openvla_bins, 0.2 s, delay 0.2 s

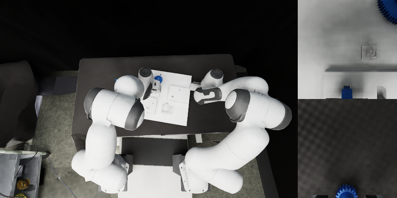R 378 -50 1227, 0 32 95, 98 17 -6, 33. L -16 -58 1220, 1 32 95, 98 16 -7, 9. Camera 1173, 0 -32 -95

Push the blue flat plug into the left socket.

128 128 128 128 128 128 111 128 128 128 128 128 128 0
